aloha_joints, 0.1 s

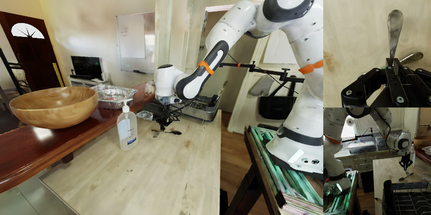R joints -15 34 25 -114 -28 143 127, 595 89 66, -2 -5 -100, 99 -16 -1, 8. Camera 395 611 464, 34 -84 -43, -92 -40 4
[-0.267, 0.601, 0.430, -1.992, -0.485, 2.499, 2.211, 0.09]

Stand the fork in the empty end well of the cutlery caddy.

[-0.520, 0.451, 0.614, -2.126, -0.292, 2.513, 1.851, 0.00]
